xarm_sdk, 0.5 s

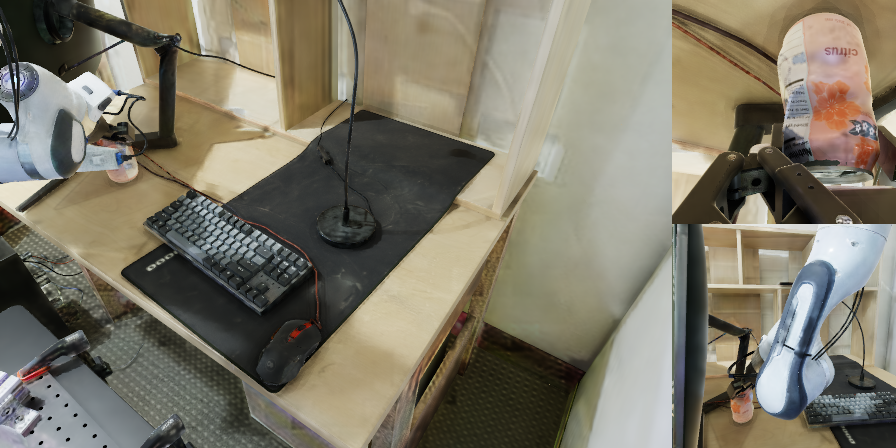R 520 455 79, 52 46 -72, -66 75 0, 66. Camera 96 -487 614, 61 45 -66, 59 -81 0
arm.set_servo_cartesian([519.9, 454.8, 78.6, 179.8, 43.9, -139.2])
arm.set_gripper_position(637)

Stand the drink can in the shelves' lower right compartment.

arm.set_servo_cartesian([524.6, 453.9, 112.2, 179.7, 43.7, -139.1])
arm.set_gripper_position(630)
